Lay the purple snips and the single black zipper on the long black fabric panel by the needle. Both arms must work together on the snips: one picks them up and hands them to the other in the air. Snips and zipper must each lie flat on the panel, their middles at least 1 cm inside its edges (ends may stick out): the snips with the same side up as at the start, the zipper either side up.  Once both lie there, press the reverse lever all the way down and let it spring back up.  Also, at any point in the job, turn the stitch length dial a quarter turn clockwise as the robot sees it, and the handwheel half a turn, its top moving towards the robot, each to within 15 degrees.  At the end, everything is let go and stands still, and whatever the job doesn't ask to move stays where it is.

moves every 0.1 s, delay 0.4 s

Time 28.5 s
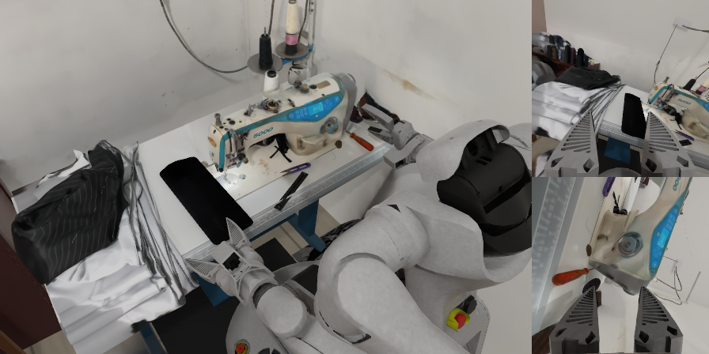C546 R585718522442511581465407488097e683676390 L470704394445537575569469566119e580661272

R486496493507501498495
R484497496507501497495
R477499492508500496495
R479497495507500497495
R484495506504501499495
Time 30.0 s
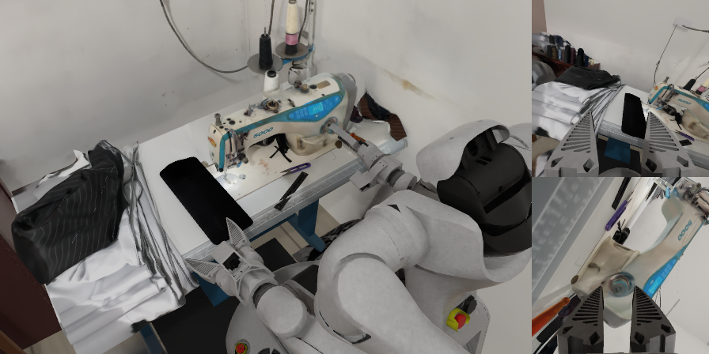C546 R560722513442501581453418467068e668690389 L470704394445537575569469566119e580661272

R496499504500500500495
R497499503500500501495
R498499501500500501495
R499499500500500500495
R500499499500500500495
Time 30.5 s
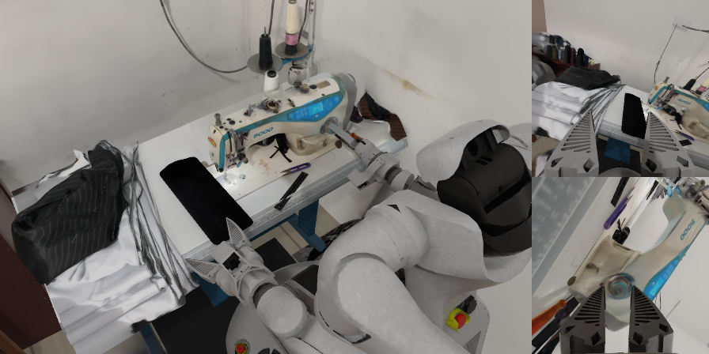C546 R558721515441501581453418467059e667691390 L470704394445537575569469566119e580661272

R499498499500500500495
R499499499501500500495
R500499499501500500495
R500499500500500500495
R501498501500500500495
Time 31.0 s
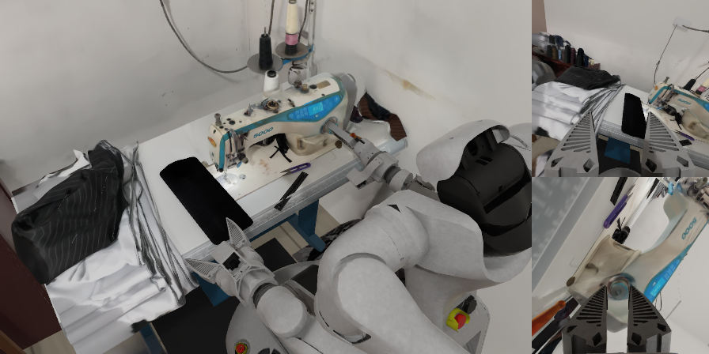C546 R558721515442501581453418467049e666691391 L470704394445537575569469566119e580661272

R501499501500500500495
R501499501500500500495
R501499501500500500495
R501499501501500500495
R501499501501500500495
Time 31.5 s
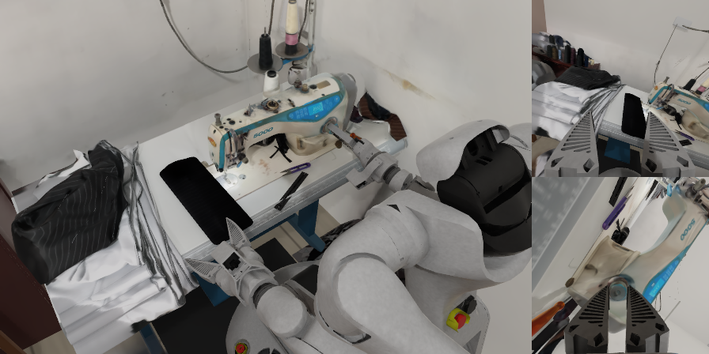C546 R558722515441501581453418467040e666691391 L470704394445537575569469566119e580661272

R501499501500500500508
hold
hold
hold
hold
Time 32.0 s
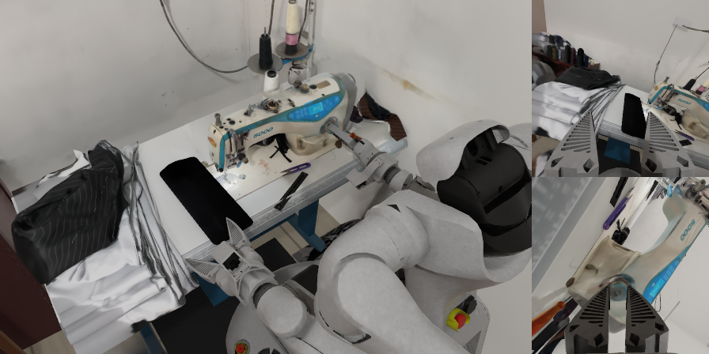C546 R558722515441501581453418467039e666691391 L470704394445537575569469566119e580661272

R500499501497500504500
R500499501495500508500
R500499501492501513500
R500499501489501516500
R500500500487500517500
R500500500487500518500
R501500500488500518500
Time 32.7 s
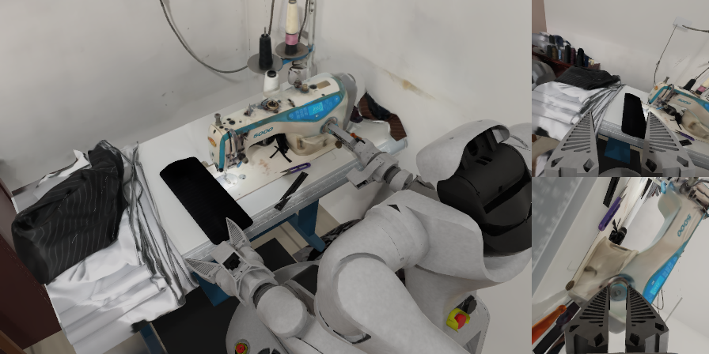C546 R558722515441501581460413471039e666692390 L470704394445537575569469566119e580661272

R501500500488500518500
R500500500487500517500
R500500500487500517500
R500501500487500518500
R500501500488501518500
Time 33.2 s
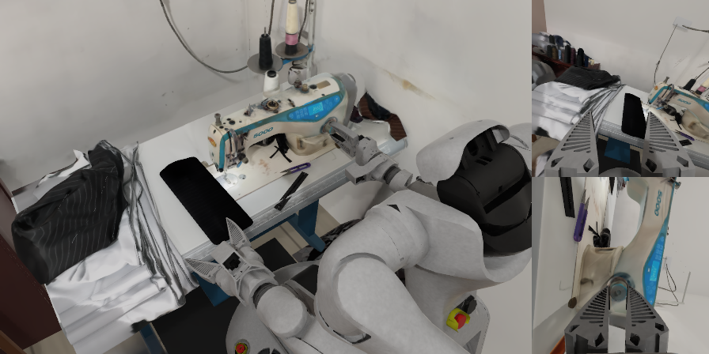C546 R557721515441500581490401493039e664693386 L470704394445537575569469566119e580661272

R500501500488500518500
R500501500488500518500
R500501500487500517500
R500501500487500517500
R500501499487500518500
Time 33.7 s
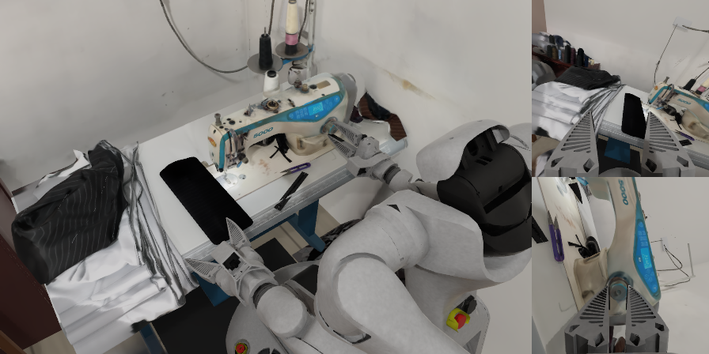C546 R557721515441500581522404516039e661694383 L470704394445537575569469566119e580661272

R500501499488500518500
R500501499488500518500
R499501500488500518500
R499501500490500514500
R499501500493500510500
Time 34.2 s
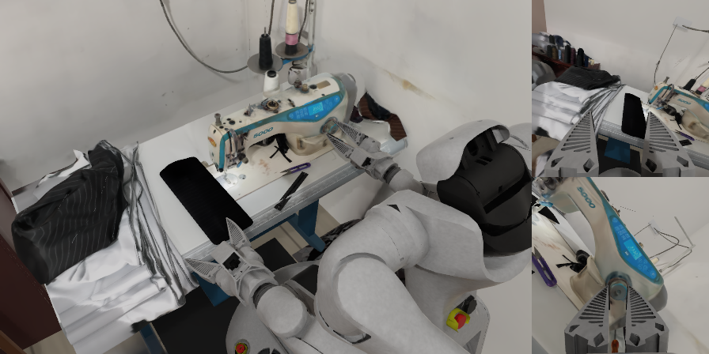C546 R557721515441501581550422537039e658696380 L470704394445537575569469566119e580661272

R499501500496500505500
hold
hold
hold
hold
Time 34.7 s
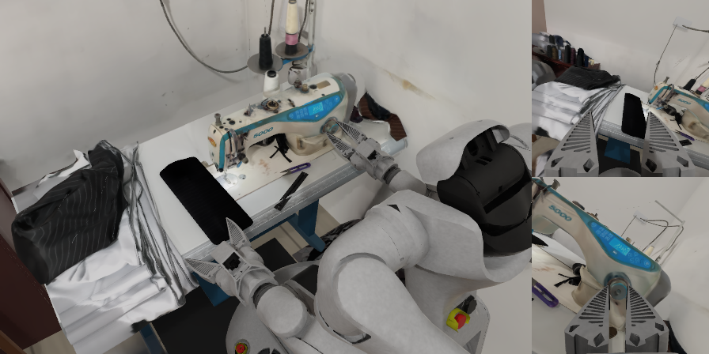C546 R557721515441500581567443548039e655697378 L470704394445537575569469566119e580661272

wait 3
R499502500500499500517 L506503508499505501500
R499502500500499500517 L512506516498509502500
R502500494500500500511 L518510524497513503488e460514480
R505499489 L521512527497516504488e451517479
R506501490 L518509522498513503495
R507502488493498500500 L517509522498513503492
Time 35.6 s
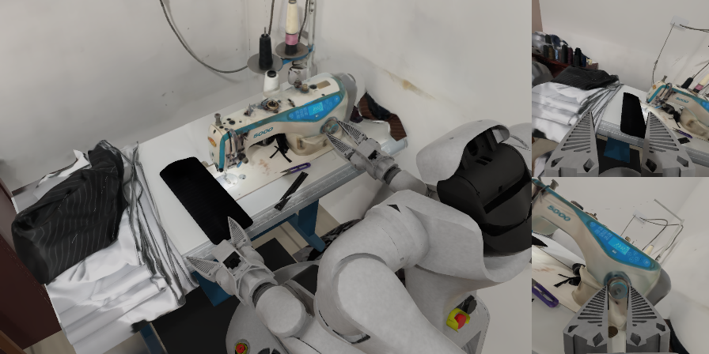C546 R558721515441500581567444549049e655697378 L472704396448537577572470563119e577662271

R508501485486496501500 L520511526497515504492
R507505487488497500500 L515509521497512503500
R505505484488497500496 L515508521497512503492
R506503482485496500500 L518510525497515504492
R505503484488497499500 L514508520498512504500
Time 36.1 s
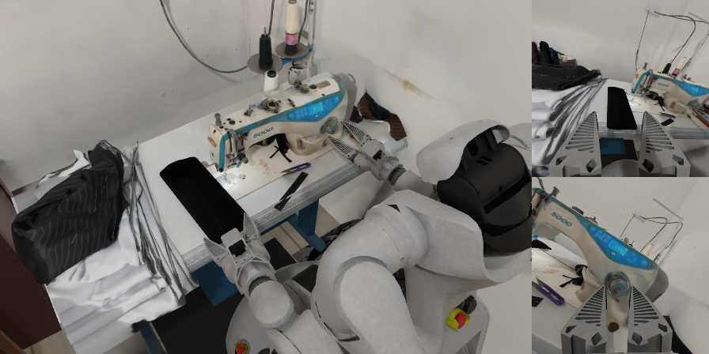C546 R560720511440505580567448553054e658694375 L481709408465538585586477546100e560670265

R502504485488497499500 L513509521498512504492
R500503485485496500500 L519512525497515504491
R500502488488497500500 L514509520497512503500
R499502487488497500500 L513508521498511504492
R498501484485497501500 L519510526497514504492e452510519
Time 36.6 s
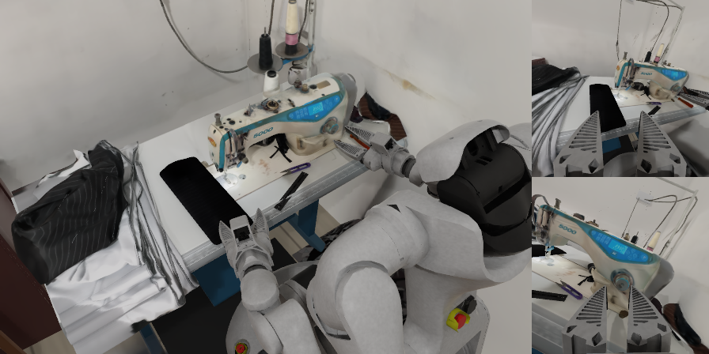C546 R563720504436522574564462567051e665689371 L489714419482541590595483526087e542678267

R498500487489497500500 L513508520497512504500e459507516
R498500486488497500495 L514507521498513504492
R497499484485497500495 L519510525497515504492
R497498488489497500500 L511508520498511504500
R497498492492497500500 L509507521498511504492
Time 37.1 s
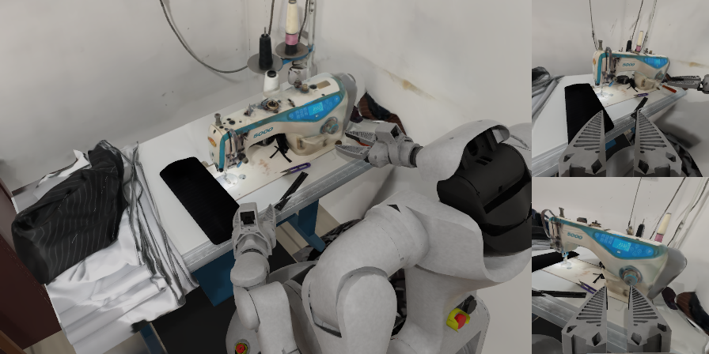C546 R563720498432537563560480577051e668688373 L498719430500545589599489505071e523685274

R498499491491498501500 L517510525497514504491
R498499493493498500500 L510507521498511504500
R499499498497499500500 L507506521498511505492
L514510525497515505492
L507506522498511504500
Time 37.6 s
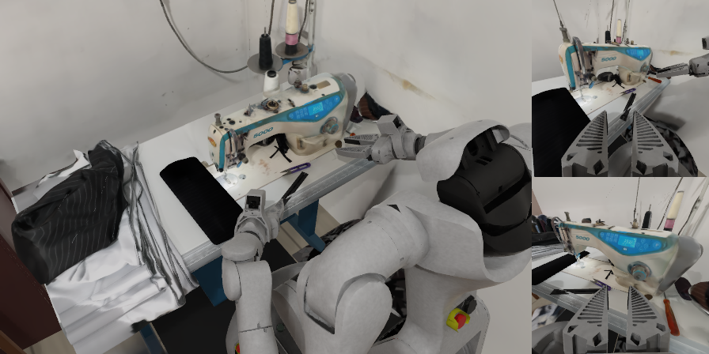C546 R562719491429548551556497583046e668689379 L508723441519549585598493482056e504687285

L504505523499511505492
L512509524498515505492
L502504520499510504500
L495503519501504503500
L501510515
